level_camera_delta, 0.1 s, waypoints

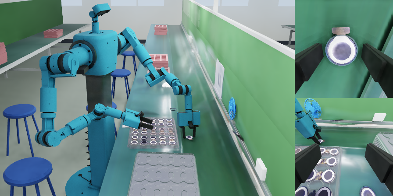R 17 734 1580, 94 34 3, 4 0 -100, 68. L 266 899 1764, 4 98 -20, -97 -1 -23, 59. Camera 900, 0 34 94, 100 0 0

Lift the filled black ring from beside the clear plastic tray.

R498503498500500500499 L500501500501501499501
